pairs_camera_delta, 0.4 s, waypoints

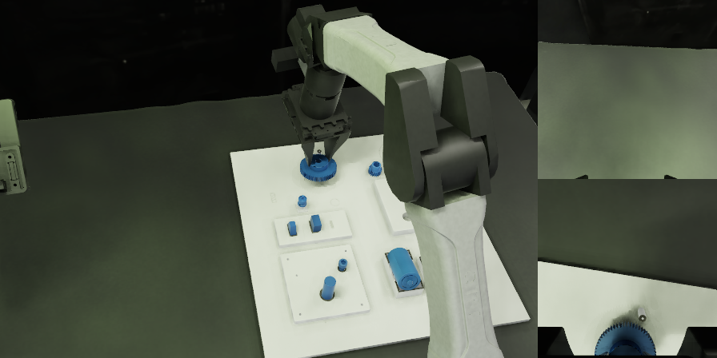R 82 -35 881, -8 48 87, 95 -24 22, 30. L -331 10 625, -16 -8 98, 98 -15 15, 73. Camera 714, 2 -63 -78

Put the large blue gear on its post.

R: position x=+5 y=+20 z=+3 rotation rx=+0.6 ry=-0.3 rz=-0.4 grip=-11 | L: position x=+0 y=+0 z=+0
